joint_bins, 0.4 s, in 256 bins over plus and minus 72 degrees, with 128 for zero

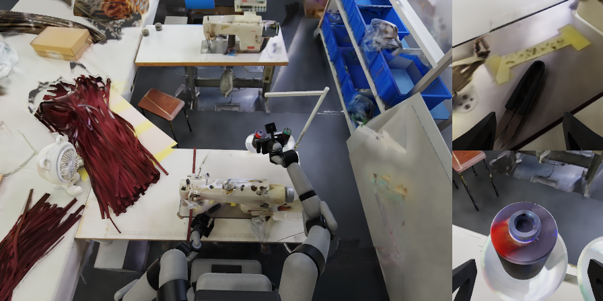R joints -37 29 -26 -85 47 43 4, 662 -164 286, 76 25 -60, 32 -95 1, 89. L joints 27 54 -28 -122 13 3 11, 342 103 43, 79 -41 -46, -50 -86 -9, 53. Camera 29 39 1270, 50 -1 -87, 1 -100 2

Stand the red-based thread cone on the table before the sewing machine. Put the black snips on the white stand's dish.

124 114 128 151 115 120 119 253 127 112 135 139 121 130 116 152
